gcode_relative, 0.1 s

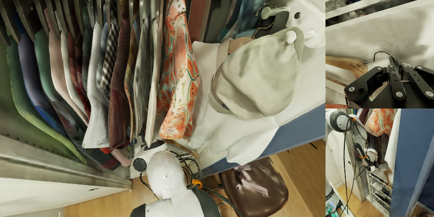R 580 17 26, 47 -22 -86, 28 96 -9, 9. Camera 298 13 1036, 47 -10 -88, -20 -98 1

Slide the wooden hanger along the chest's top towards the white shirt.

G91 G1 X-3.0 Y-5.7 Z0.0 A-0.1 B-0.1 C-3.5 S0.3
